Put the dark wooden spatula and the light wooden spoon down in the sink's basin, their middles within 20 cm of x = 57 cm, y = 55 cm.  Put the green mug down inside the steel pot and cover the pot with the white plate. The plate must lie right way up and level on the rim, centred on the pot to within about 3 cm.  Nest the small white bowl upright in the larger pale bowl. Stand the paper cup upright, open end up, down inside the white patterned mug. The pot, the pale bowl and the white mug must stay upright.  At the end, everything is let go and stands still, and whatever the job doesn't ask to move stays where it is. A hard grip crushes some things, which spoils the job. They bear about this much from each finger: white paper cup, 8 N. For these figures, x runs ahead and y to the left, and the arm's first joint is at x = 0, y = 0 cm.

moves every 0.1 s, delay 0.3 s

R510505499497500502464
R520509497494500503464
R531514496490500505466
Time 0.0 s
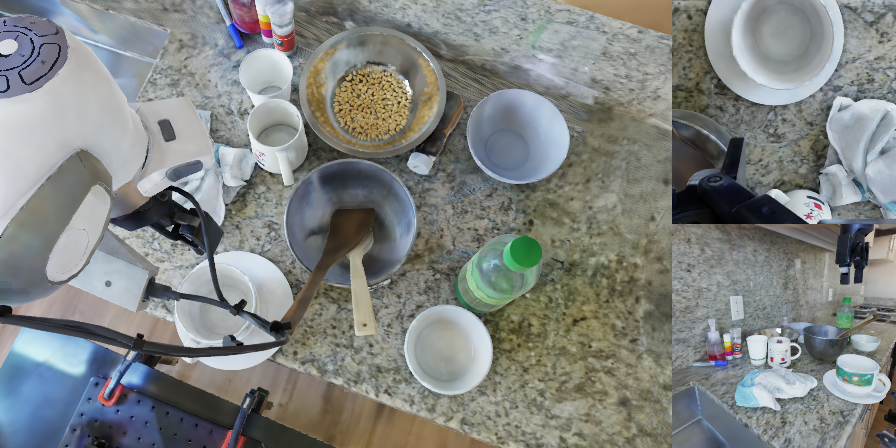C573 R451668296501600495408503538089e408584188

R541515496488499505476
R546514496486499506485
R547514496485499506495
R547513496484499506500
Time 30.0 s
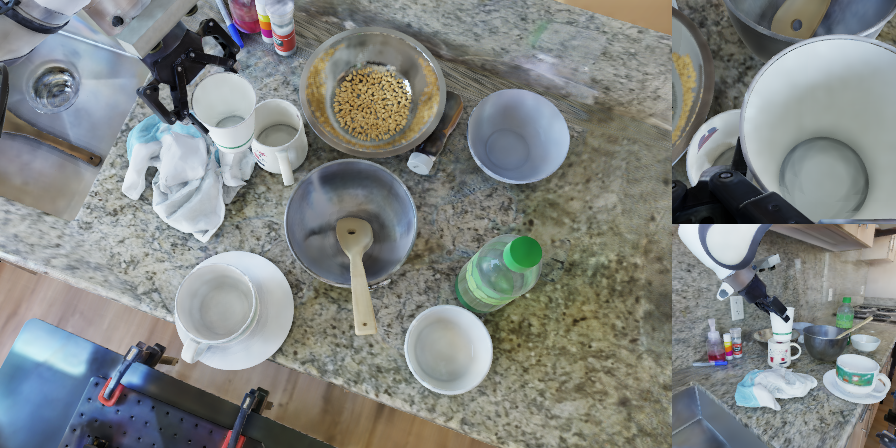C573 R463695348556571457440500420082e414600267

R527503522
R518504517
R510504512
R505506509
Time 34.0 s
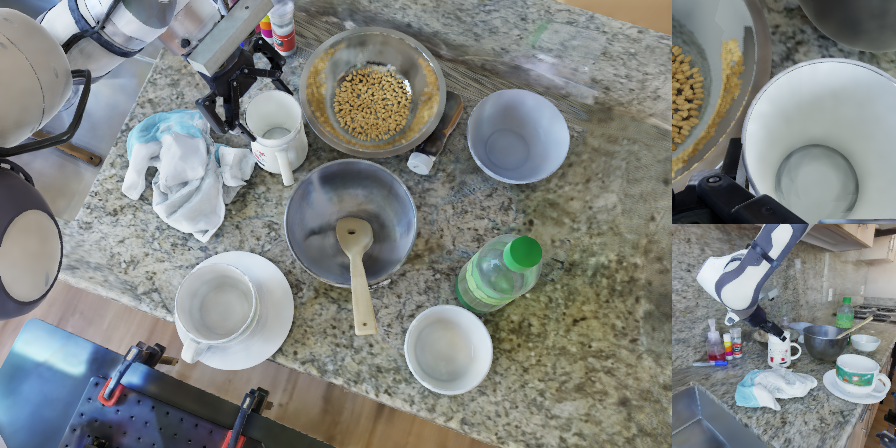C573 R475718355557571458441499419089e418613279

R495500505
R490499509
R485498513
R482496516
R478486519
R476477520
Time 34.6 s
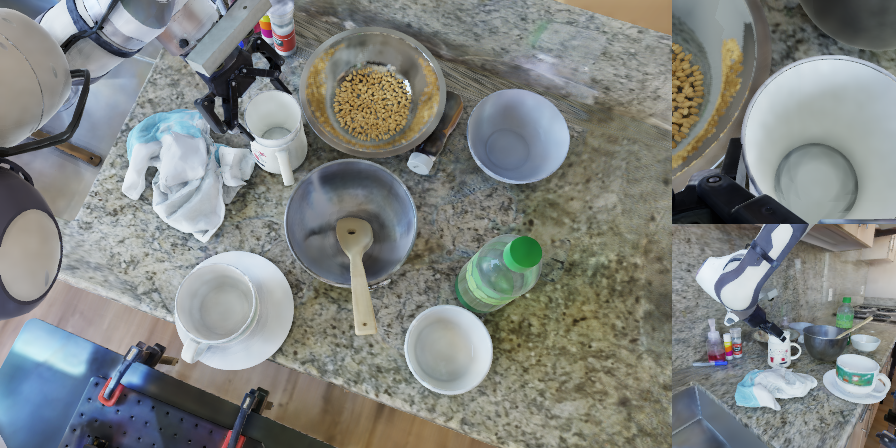C573 R474718356557571459442500419089e417613279

R482469512500506500460
R489465502502509503460
R503475486505513506460
R514482473507516508464
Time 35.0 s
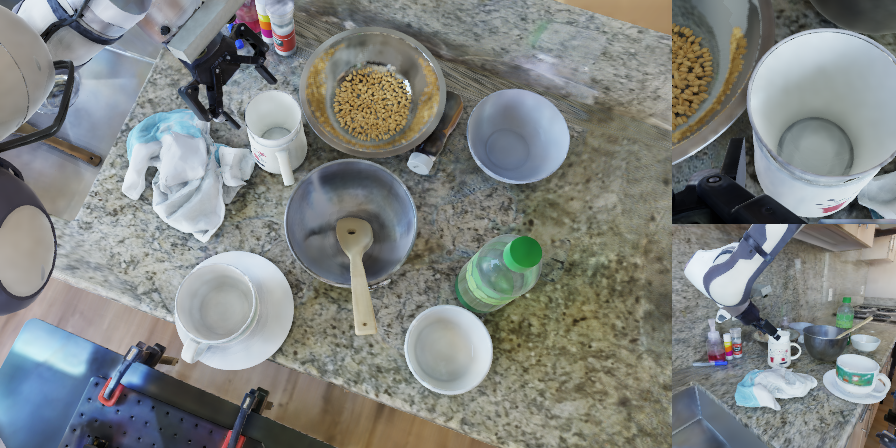C573 R469714360558571461443501418088e416612279

R522489463507517509473
R525495457508517510482
R523498457510516510492
R521499458511516510500
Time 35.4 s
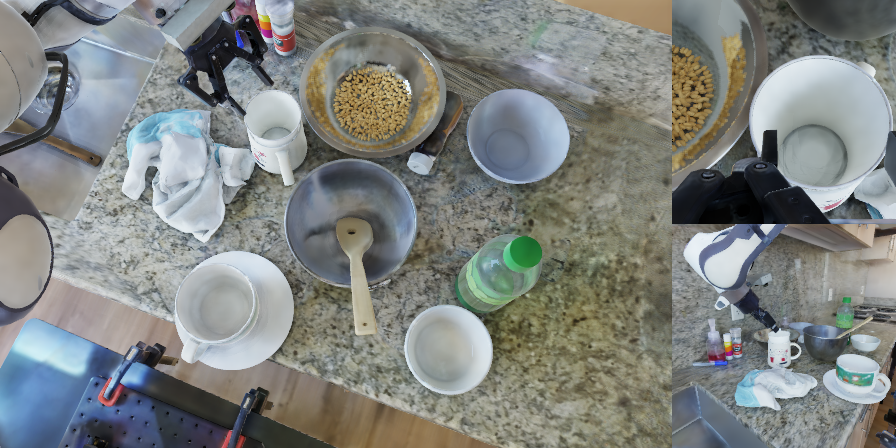C573 R471706358552575459435504424054e418609276

R519498458511516510500
R519498459511516510500
R519497459511516510500
R520497460512515510500
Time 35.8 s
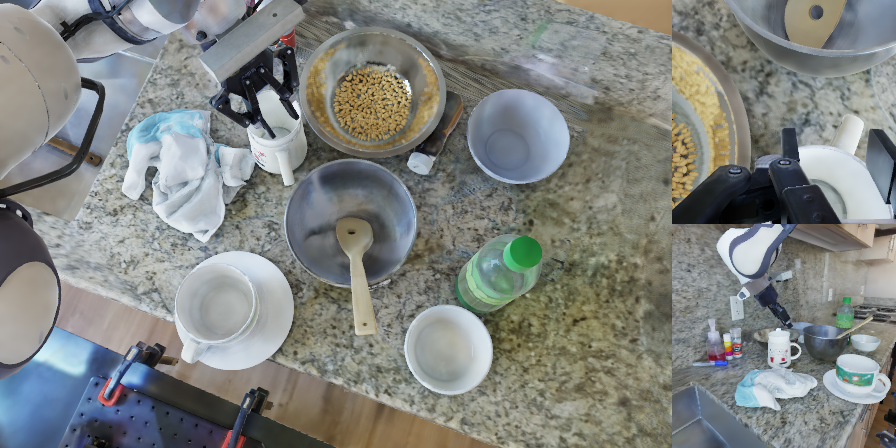C573 R481705346541581458423505436040e424601269

R520497461512515510500
R520497462512515510500
R520496463512515510500
R520496464512514509500
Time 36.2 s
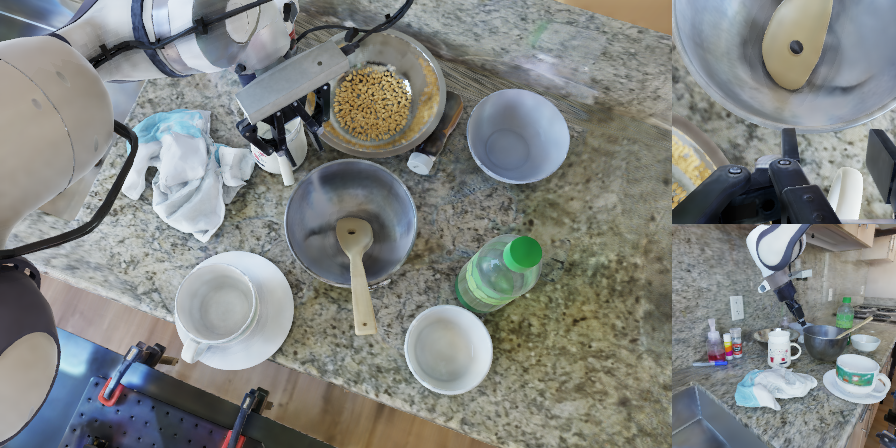C573 R489704334528587460414505449040e428595260

R521496465512513509500
R521496465511513509500
R522495466511512510500
R523495467512512510500
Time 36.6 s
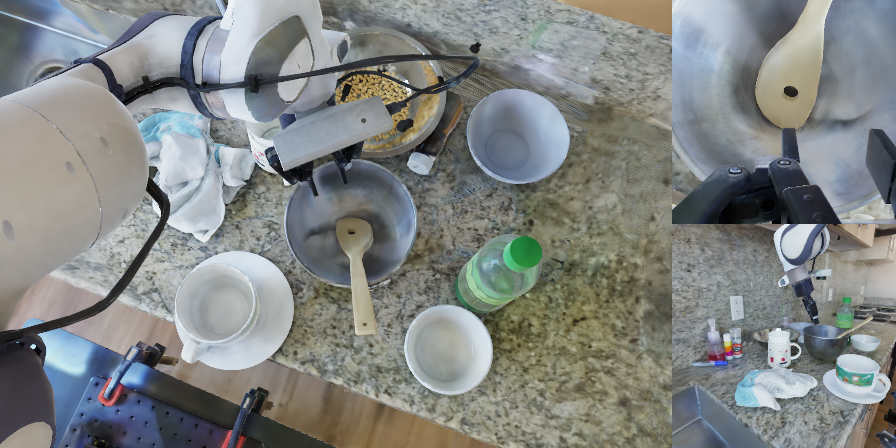C573 R497703322517592466407504464040e432590251

R525495467512511509500
R525494468512511509500
R525494468512511509500
R525494469512511508500
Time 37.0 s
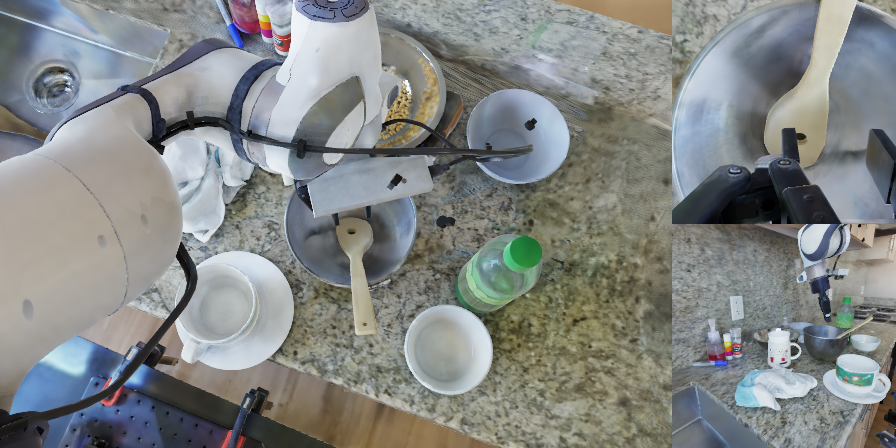C573 R505703311506596472402500478040e434587243

R526494470513511508500
R527494470513511508500
R529495471512510507500
R531496472512509506500
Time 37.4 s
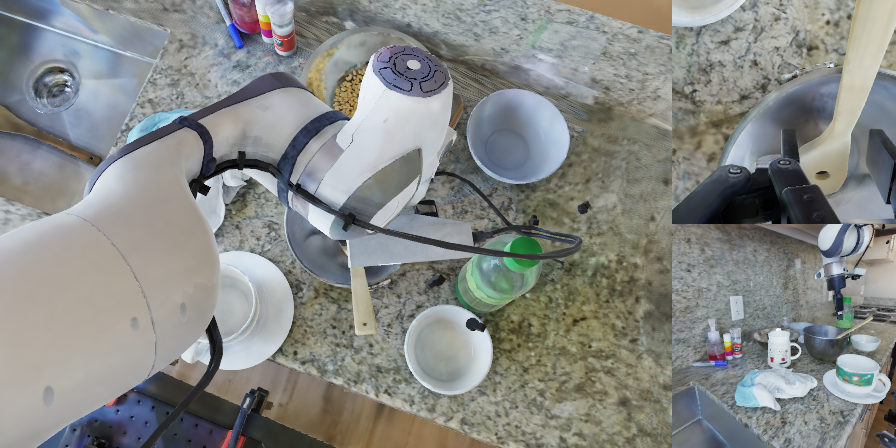C573 R514702298496598481400494493040e437585237

R533499474511508505500
R534501476510507505500
R537504478509505504500
R541507480508504504500
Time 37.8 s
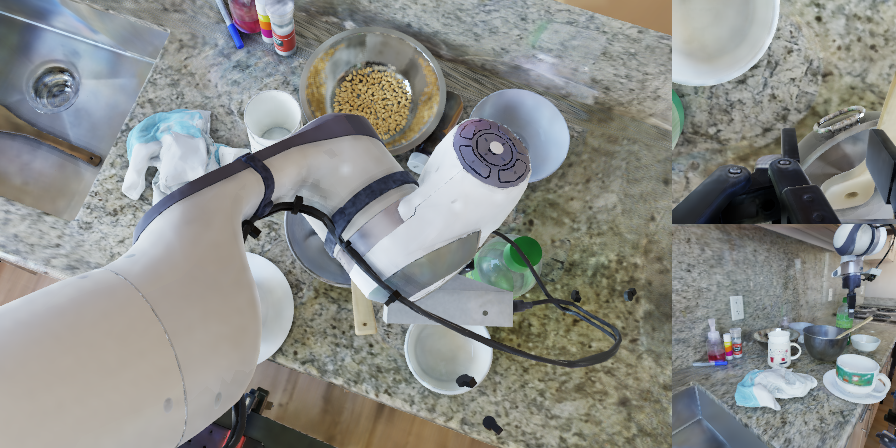C573 R522701288489599490401489503040e439585233

R546510483506503503500
R550512485505502502500
R552515488503500501500
R553517489
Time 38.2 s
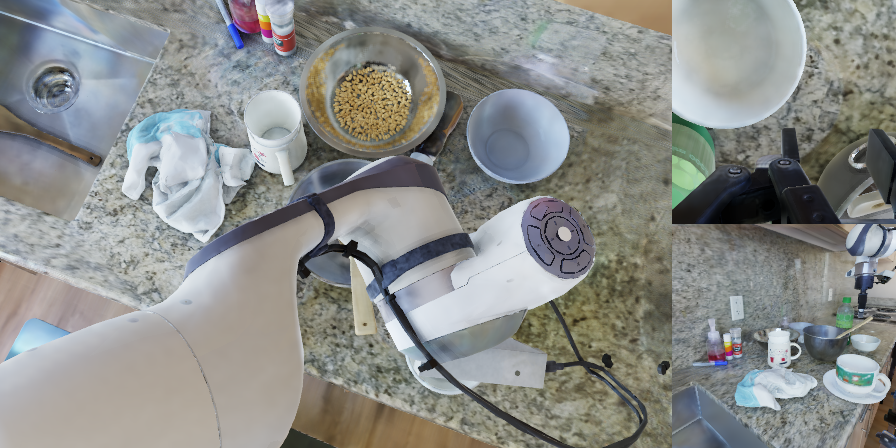C573 R531703277484599499402484511040e443586233

R554517490
R553517491502497501500
R542512496502497501500
R536514498502497501500
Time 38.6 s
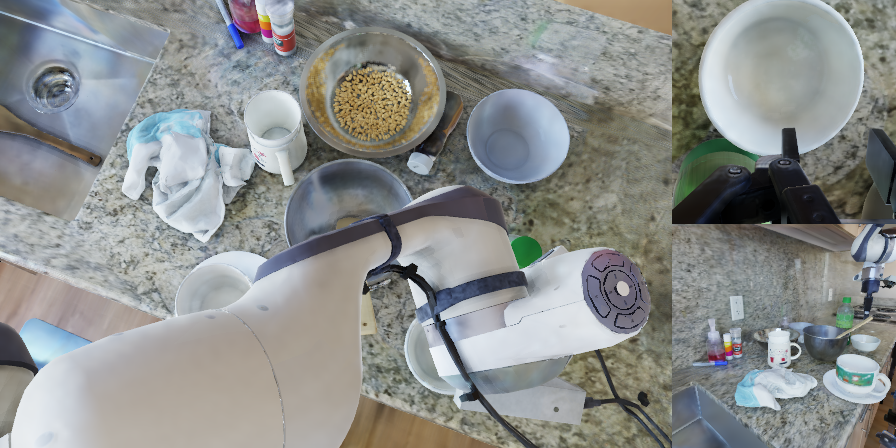C573 R542707271483599500402484513040e450590237

R530514501502497502500
R528514502503497502500
R524511503503497502500
R519512505503497502500
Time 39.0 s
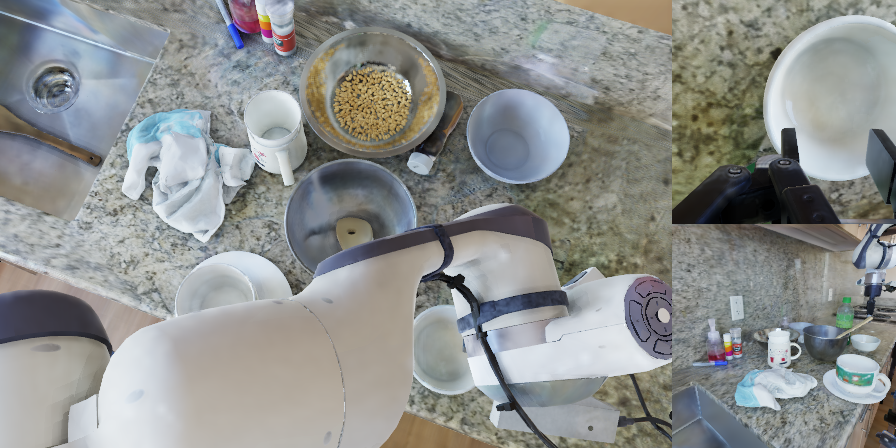C573 R551712267484599500402484513040e456594240

R514511507503497501500
R511510508503497501500
R511509509503497501500
R512509509503497500500
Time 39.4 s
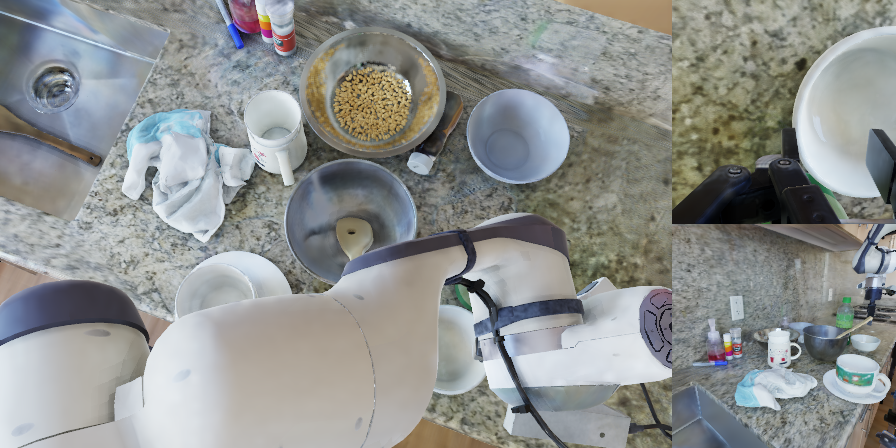C573 R555717265483599499402484513040e460598243

R513509508504497500500
R514510508504498499500
R515508508504498499500
R514505508504498499500
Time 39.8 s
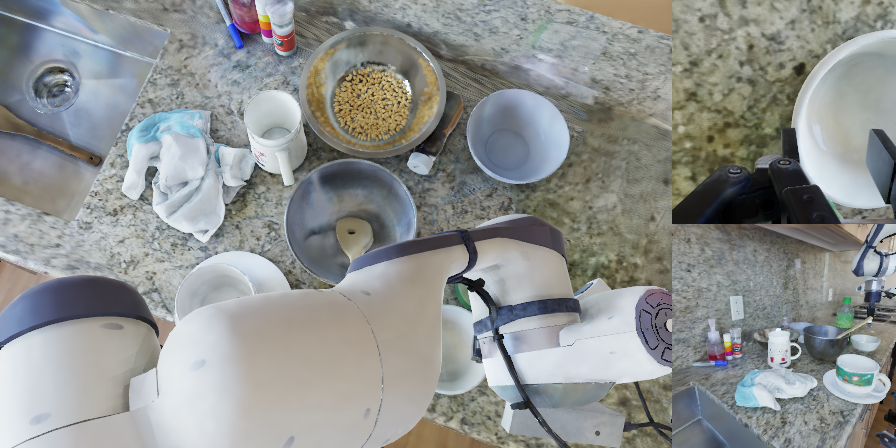C573 R554719265482598498402482513040e461599244

R514503508504497499500
R514501509504497499500
R514501509504497499500
R514501509504498499500
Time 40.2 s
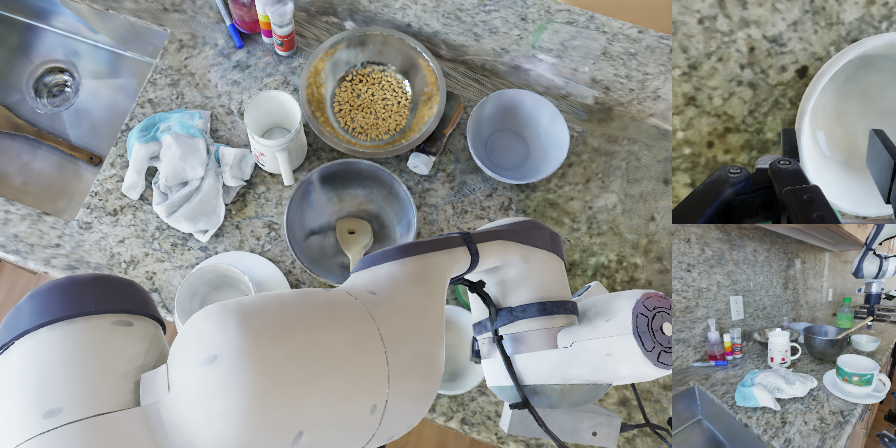C573 R554721265482598499403482513040e462600244

R512501507503498499500
R508501504
R504501502
hold
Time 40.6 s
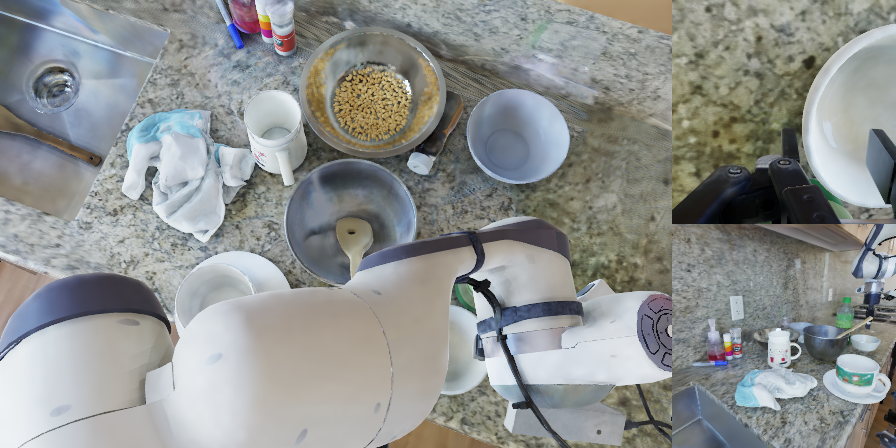C573 R556721266483598501402483511040e463600244

hold
R498499500
R498498499
R498498499
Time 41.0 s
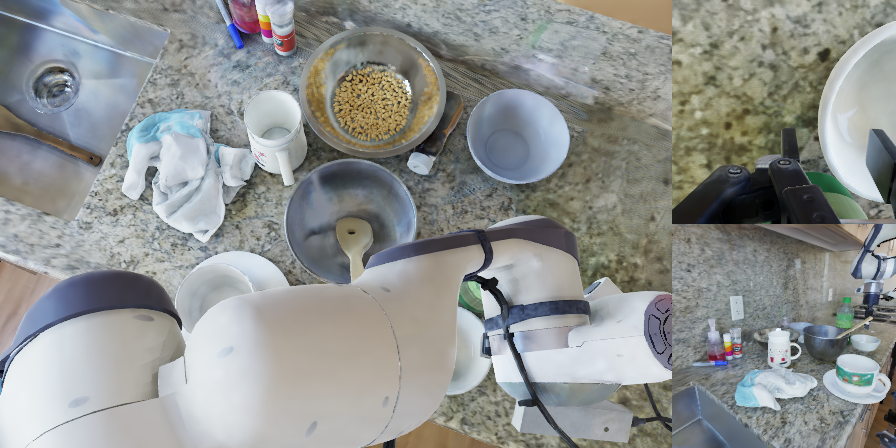C573 R558722267483599502402483510040e464602245

R498498499
R498498499
R498498500
R498498500
R498498500
R495511500
R493524499
R491536499
R492546499
R496538498499500499460
R499526498499500498460
R501513498499500498463
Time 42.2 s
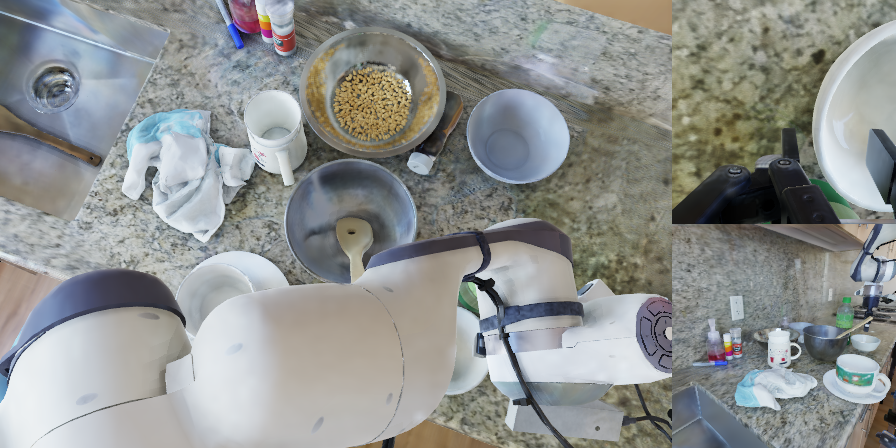C573 R556726267481598502402481511040e465603246

R502506499500500498473
R502503499500500498482
R502503499500500498492
R502503499500500498493
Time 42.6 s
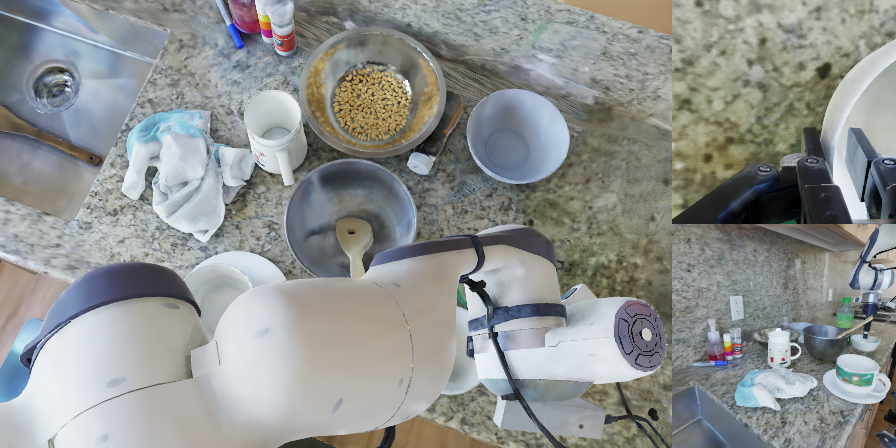C573 R555733267481598501402481511009e467605248

R502503499500500498493
R501504499500500498493
R500504499
R500504499
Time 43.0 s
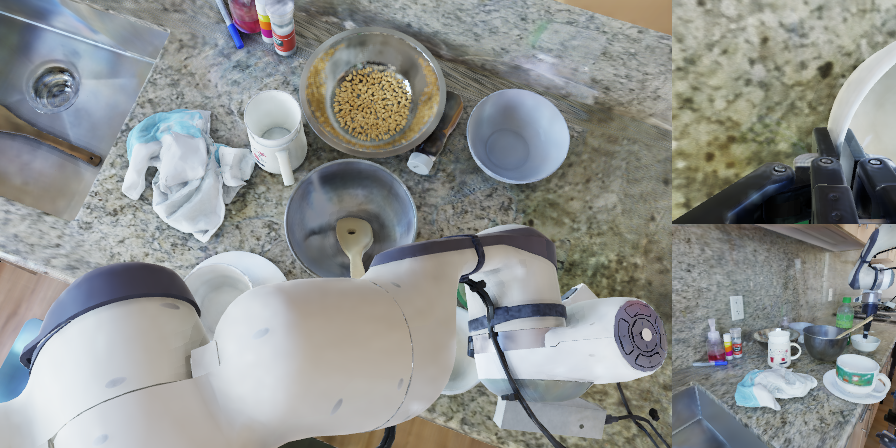C573 R555733267481598501402481511008e467605247

R500504499
R500504499
R501489499
R502474498
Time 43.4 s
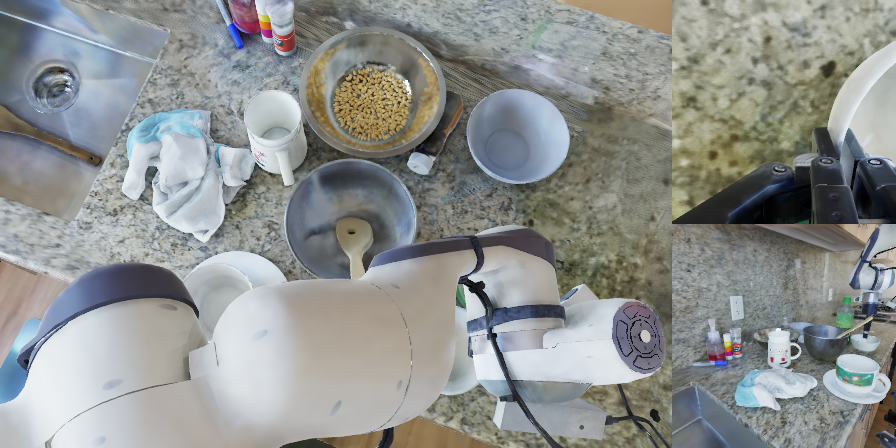C573 R555733267482598502402482511008e466605247

R511465493500502500493
R521458486499503500494
R530464480499505501494
R536474476498507503494
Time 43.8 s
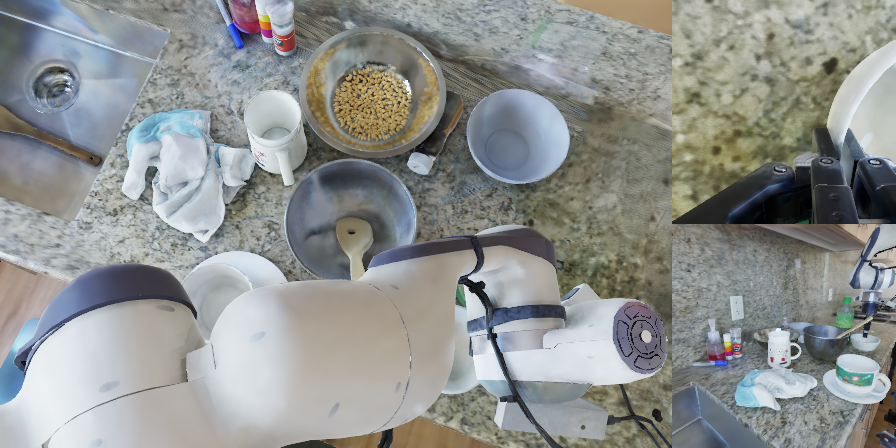C573 R556732267483599502402483511007e466605247

R538484475498508505494
R541494476498508505494
R542500479498508506494
R543502483498509506494
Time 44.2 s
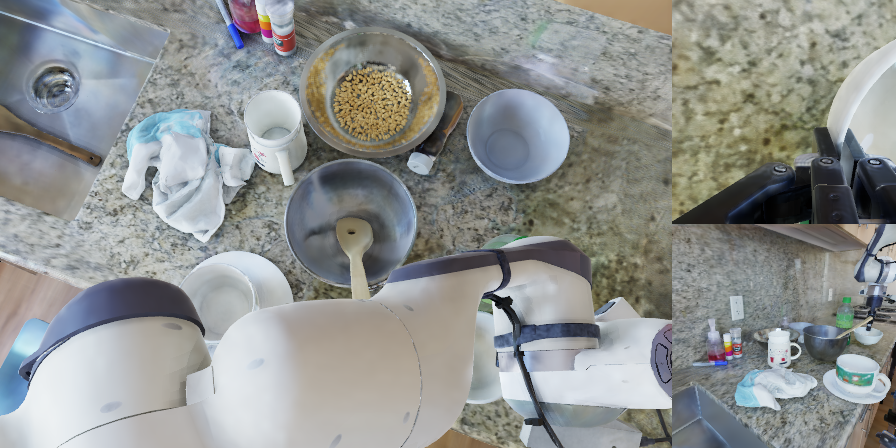C573 R566724261487599505402486516007e469605244

R544502487499509506494
R545500489499510505494
R547498494499513505494
R547497497499515506494
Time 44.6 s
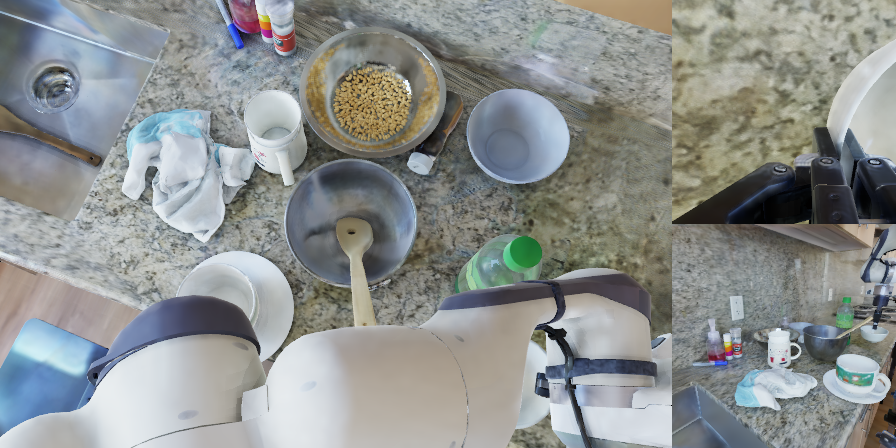C573 R577726253487599505404486522007e476612242

R545493511500520506494
R542490522500523506494
R529485537500524506494
R518482547499524505494
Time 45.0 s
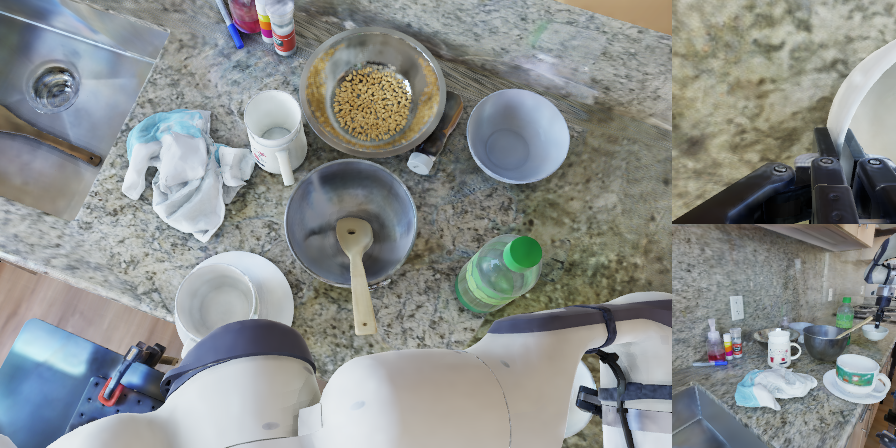C573 R591727248487599507407485534007e485623239

R505480552499522505494
R496478554499521506494
R489477553499520506494
R485477552499519506494
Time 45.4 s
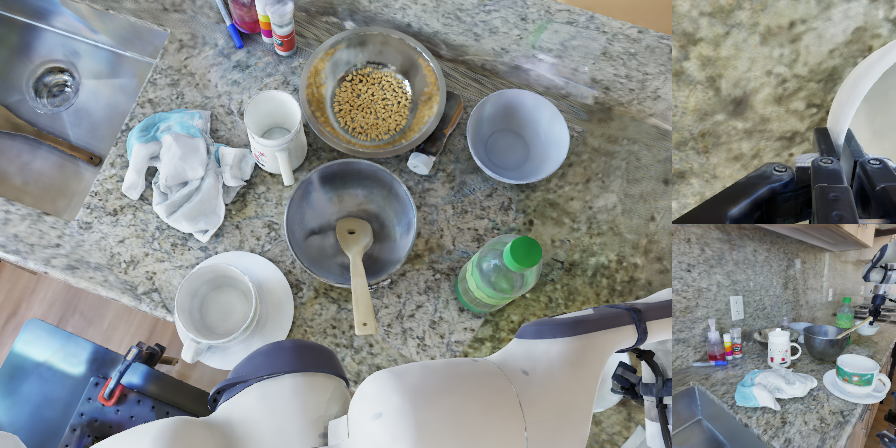C573 R601726256488598513418483554007e491634237

R483477551499519506494
R481476550499518505494
R481474549499519505494
R482473548499519504494
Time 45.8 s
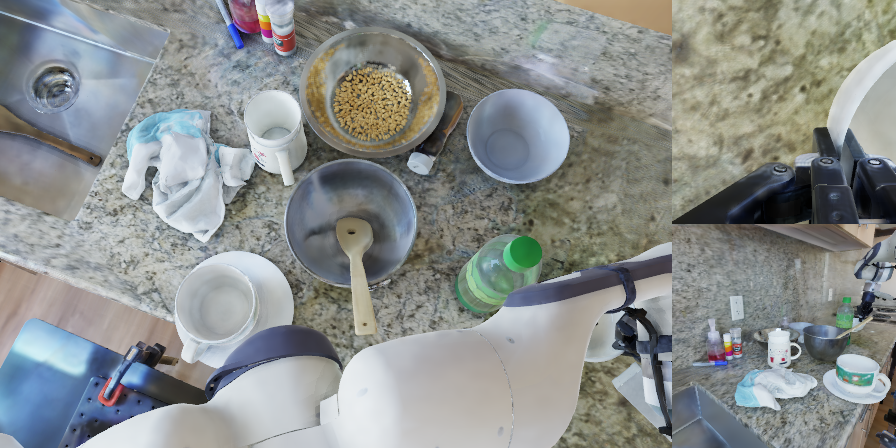C573 R601722271490598516430481569007e490635241

R483473547499519504494
R483473547499519504494
R482474547499519503494
R483475547499519503494
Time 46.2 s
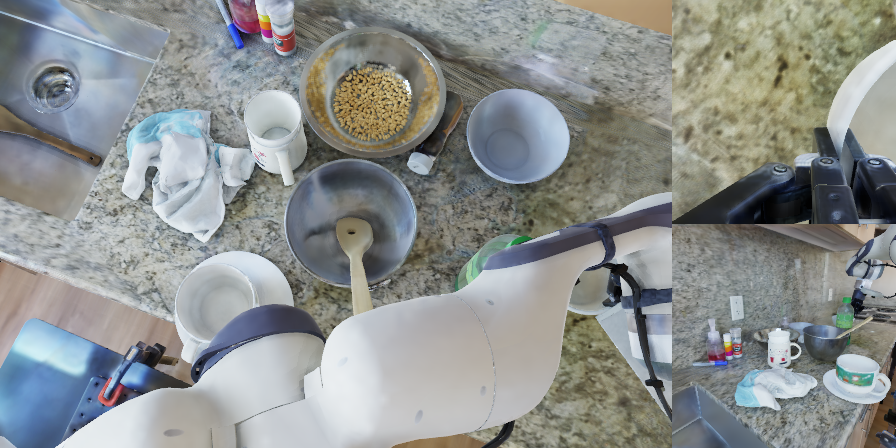C573 R598718286491598519444479580007e488634245

R482476547498518503494
R480478547498517503494
R480480547498516503494
R479482547498515503494
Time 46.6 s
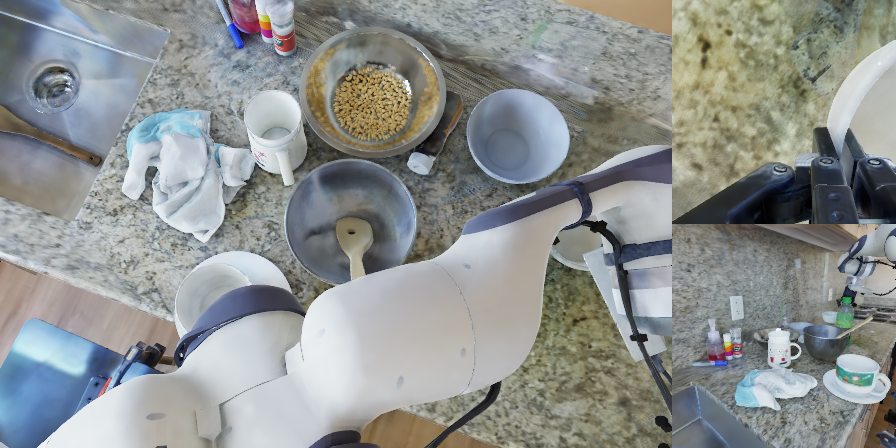C573 R595714299493597521459478588007e485633250

R479485547498513503494
R478487546498512502494
R478491546498510502494
R477495546498509502494
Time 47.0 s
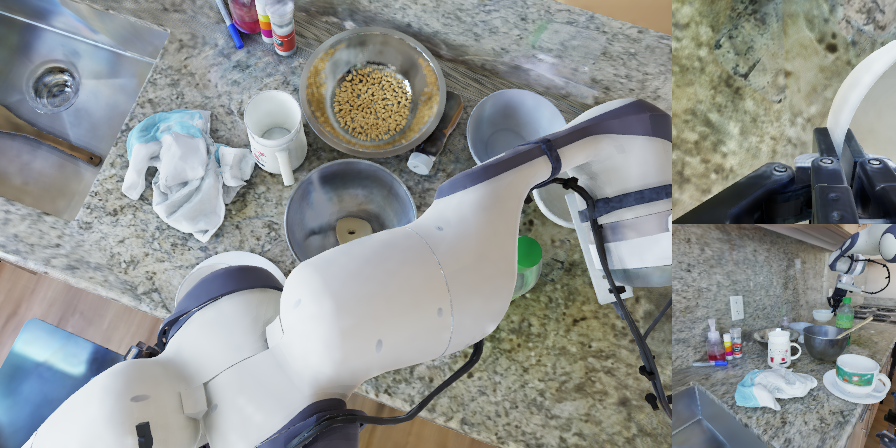C573 R590711313495597523472477593007e482632254

R482495533498506501494
R484498530498505501494
R485499527498504501494
R485500525498504502494
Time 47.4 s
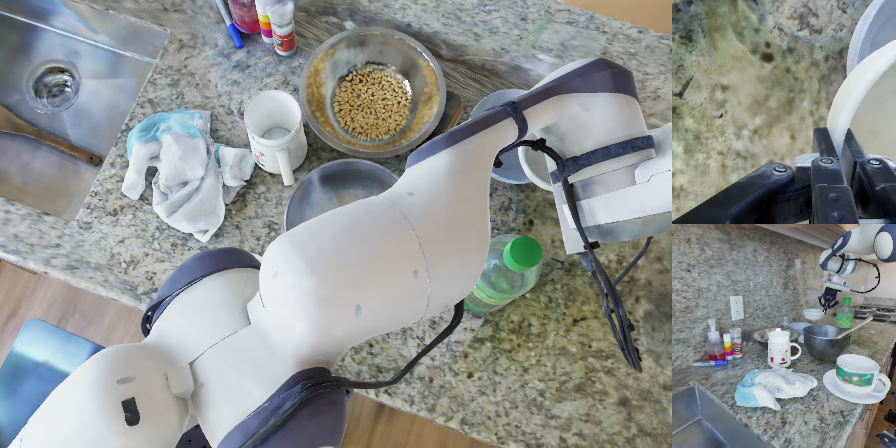C573 R585710326496597523480476595007e479632259

R487499522498503501494
R488498521498503501494
R489498519
R489497518
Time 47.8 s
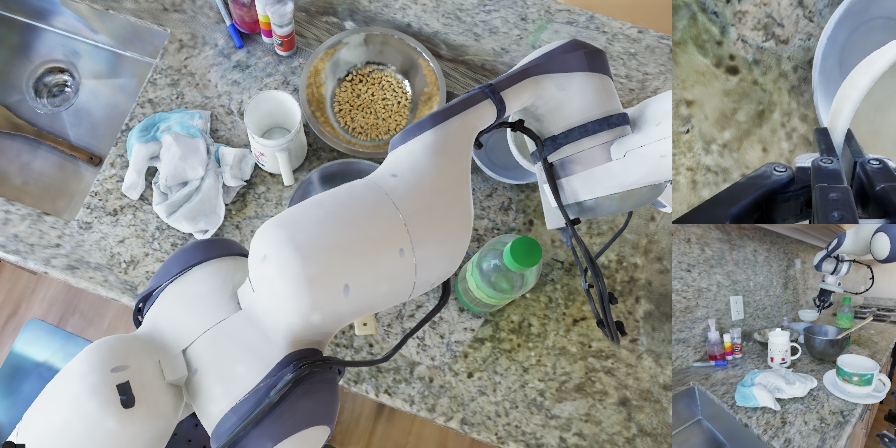C573 R581712333496597523483477596007e477633261

R490497517
R490497516
R491497516
R490497516
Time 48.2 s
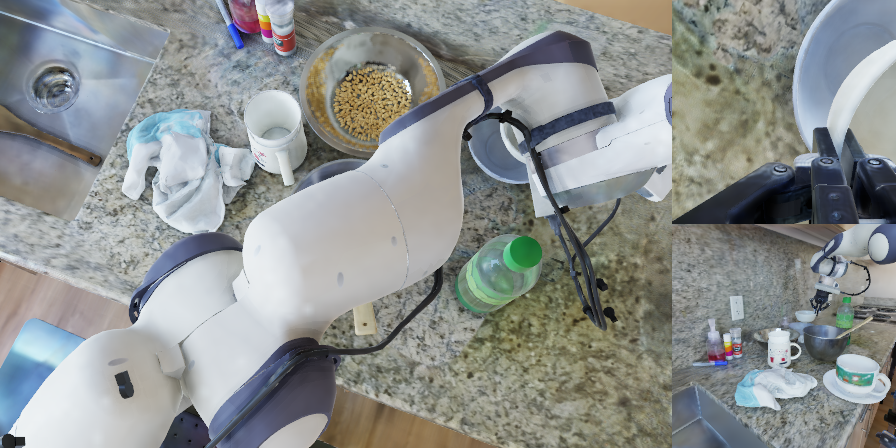C573 R579713336497597523484477596007e476634263

R491496515
R492495513
R494494511
R495494509
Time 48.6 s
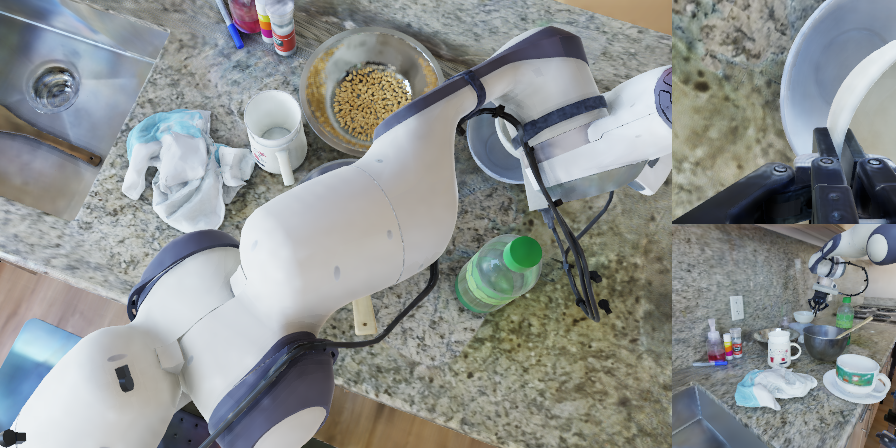C573 R578714339497597523484477596007e476634264

R495494508
R495495507
R494496504
R495498500
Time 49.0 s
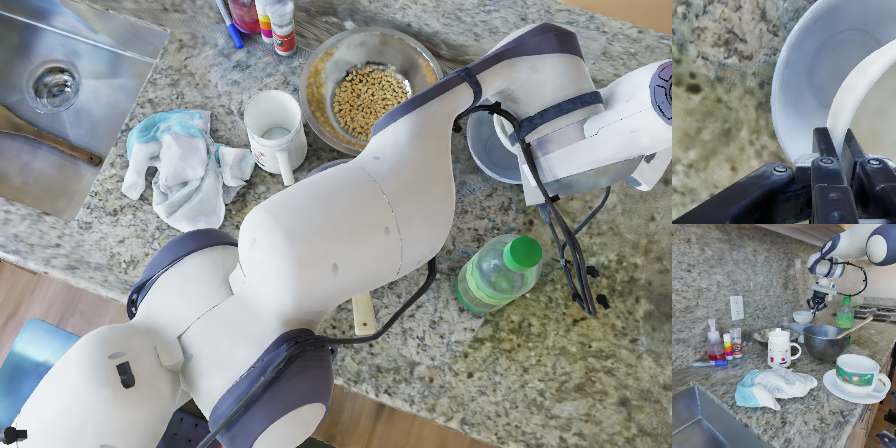C573 R577714340497597523484477596007e476635264

R498499497
R500500495
R501500495
R501500496
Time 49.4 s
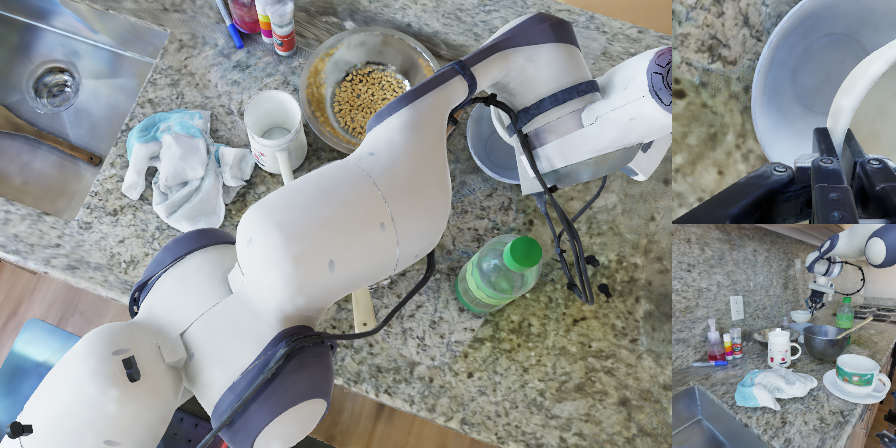C573 R576712342496597523485477596007e476636265

R500500498
hold
hold
hold
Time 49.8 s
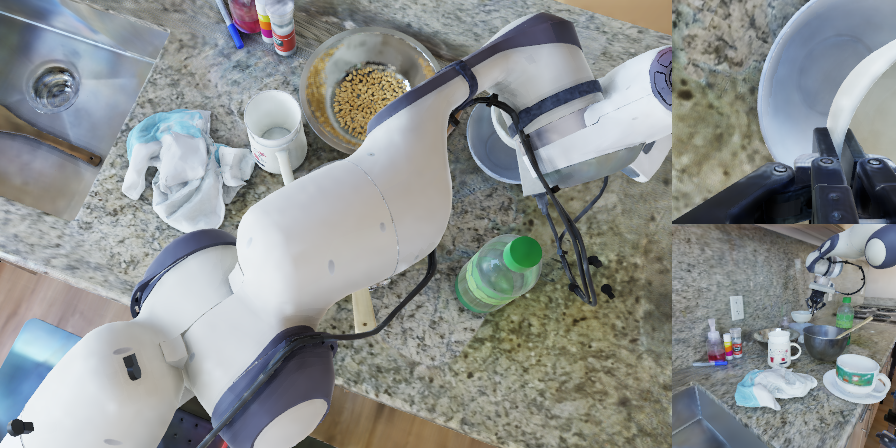C573 R576712341496597522485478596007e476636265

R498512499
R497525500
R497535500
R499538500
R501535502
R501525503503499499494
R501519504503499499494
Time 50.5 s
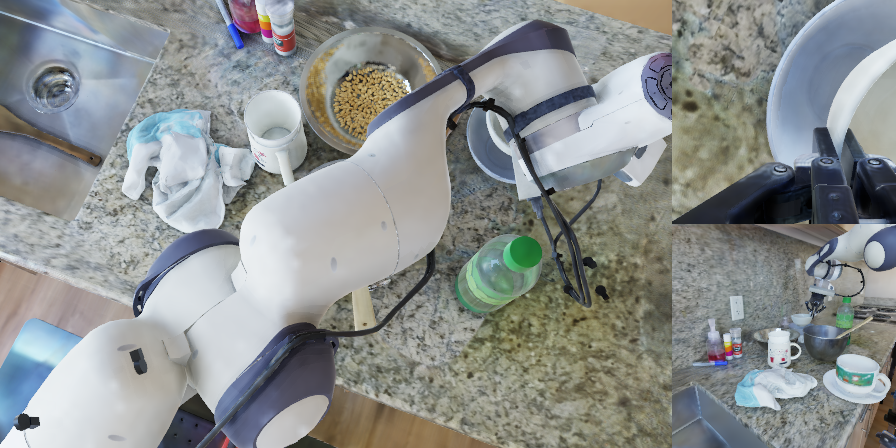C573 R575718341495598520486480597007e476638265

R502514504504499498494
R502512504504499498494
R502512504504499498494
R501512503504499499494
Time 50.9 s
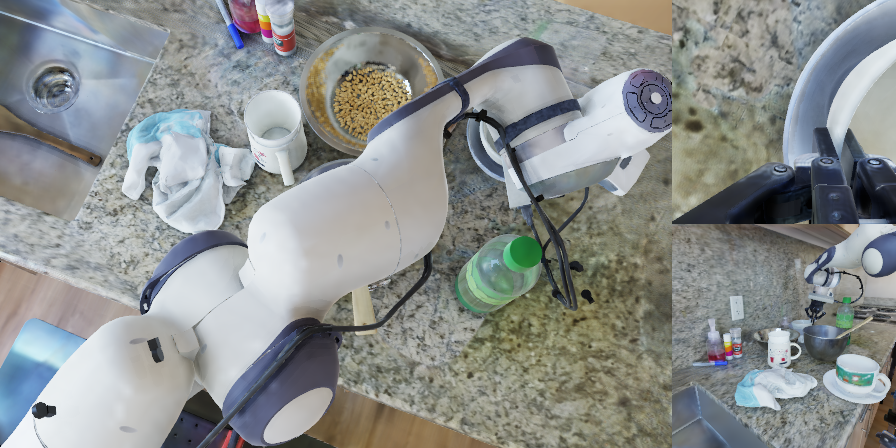C573 R575727340495598518486481597007e476642266

R501512504504499499494
R501512504504499499494
R502510504504499499494
R502507504504499499514
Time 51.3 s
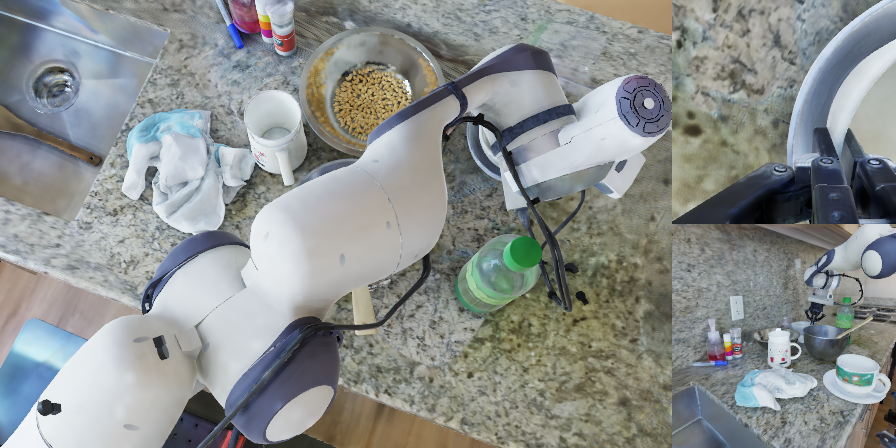C573 R575729340495598518486481597007e477643266

R502504504504499499507
R502503504504499499506
R502504503504499499500
R500504502504498500500
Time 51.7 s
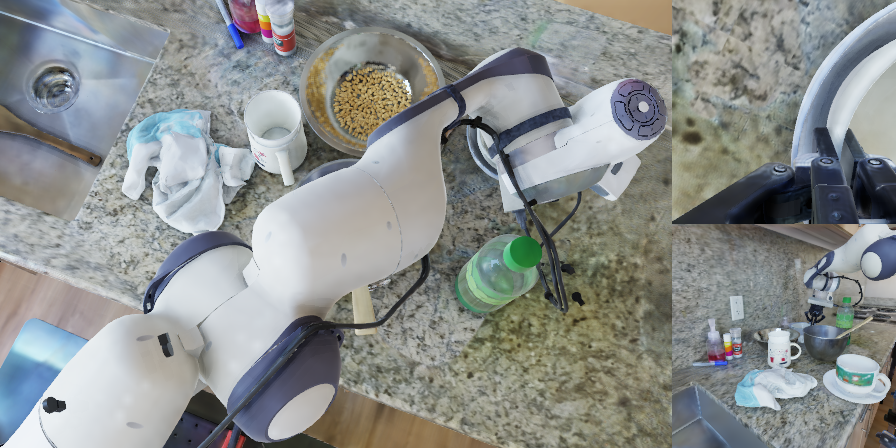C573 R575732340495598518486481597012e477644267

R499504501503499500500
R498502500
R497500499
R497498499
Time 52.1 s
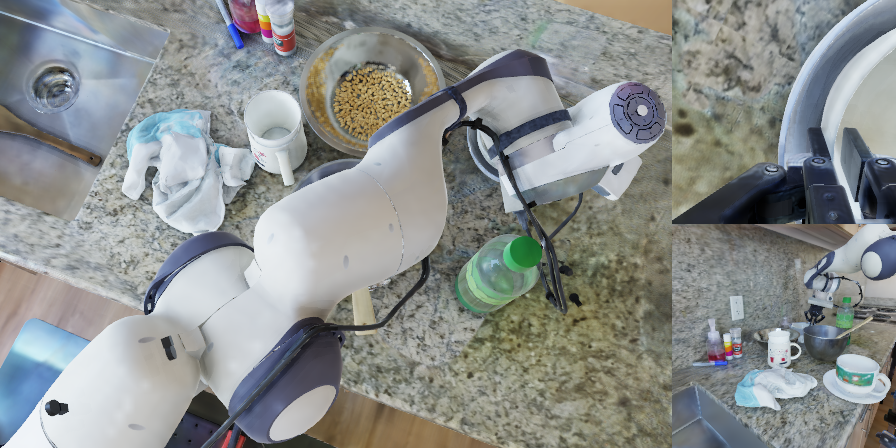C573 R576732341497598521485479597014e477644266

R497497499
R498497499
R499499500
R499500500
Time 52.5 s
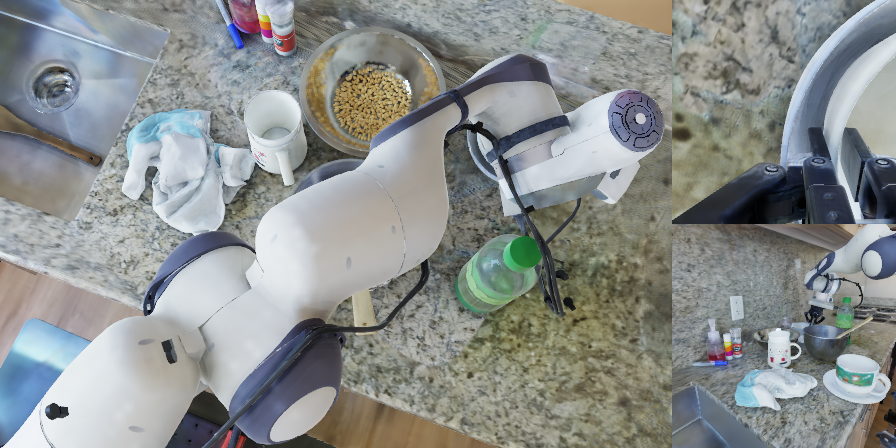C573 R576733341496597522485478596014e477643266

hold
hold
hold
hold
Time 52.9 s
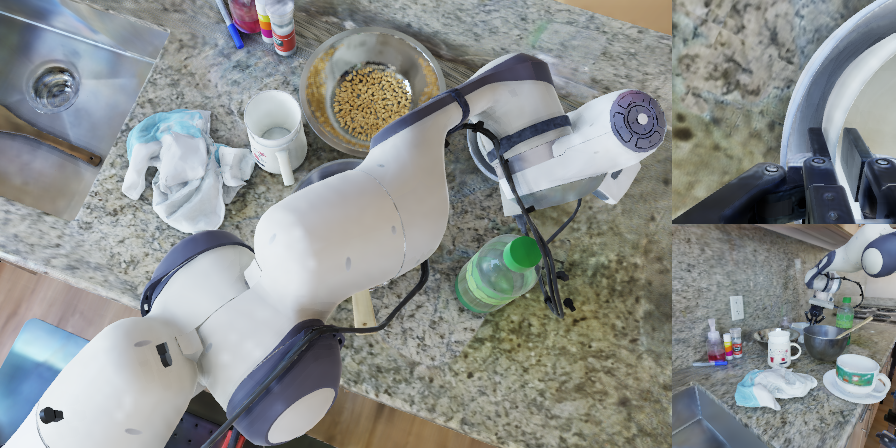C573 R575732341496597522485477596014e477642266

hold
hold
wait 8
R501487497
R501472494
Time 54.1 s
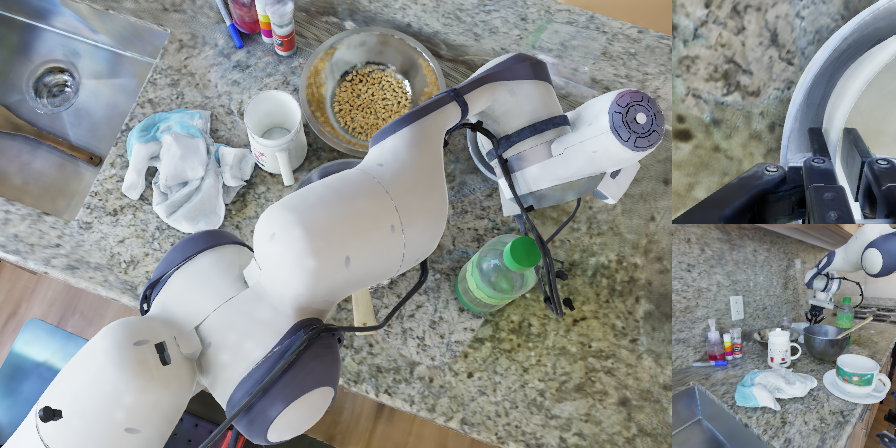C573 R575732341496597522485478596014e476642266

R492459488498496501540
R481450483496492502540
R466456479494487504540
R456464477492484505533
R450473475490482505524
R448479473490481505515
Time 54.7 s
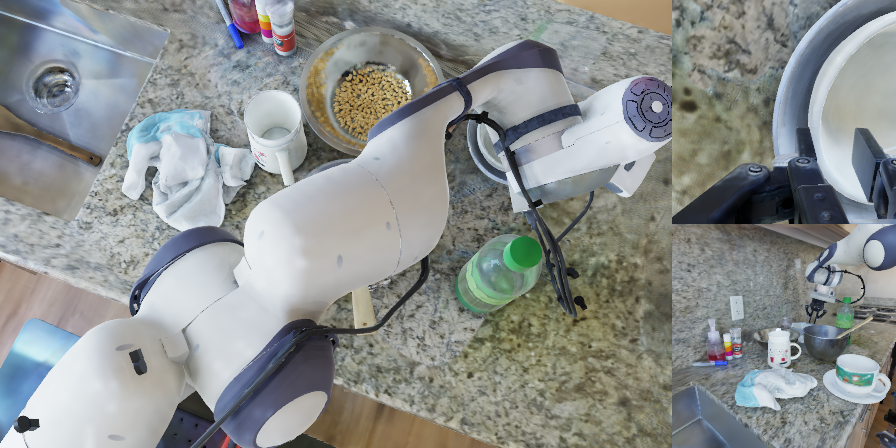C573 R576722340498598522482478596030e475636266

R448482471489480505506
R449483468489479505500
R451484464489477505500
R453485462489477504500
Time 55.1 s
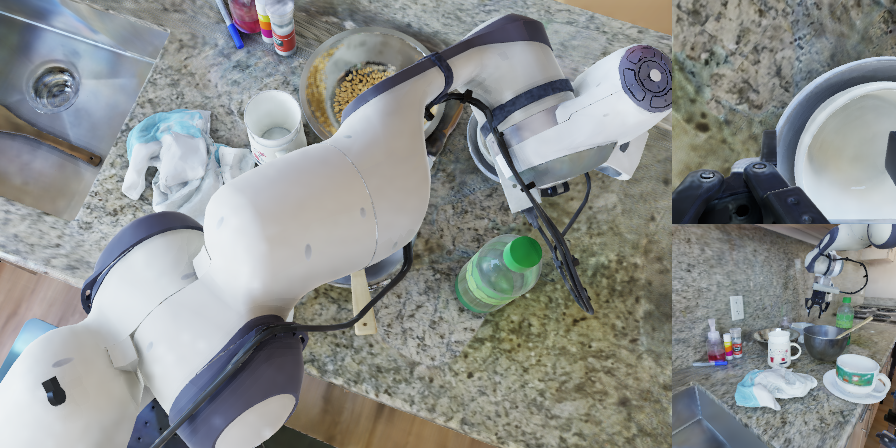C573 R565713336492599514466484593059e469624265

R455486460489476504500
R455487458488475504500
R456487458488475505500
R457487458488475504500
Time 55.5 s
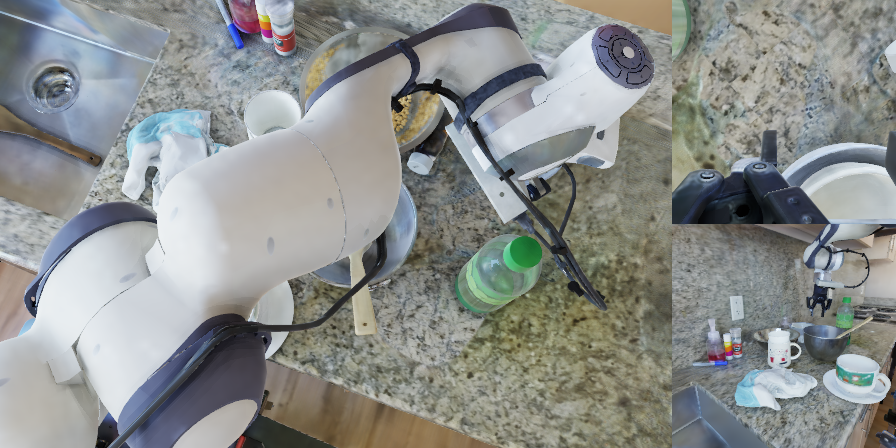C573 R553710329488599503448491585059e462615264

R458487458488475504500
R459487459488474504500
R459486459489474504500
R460486459489474504500
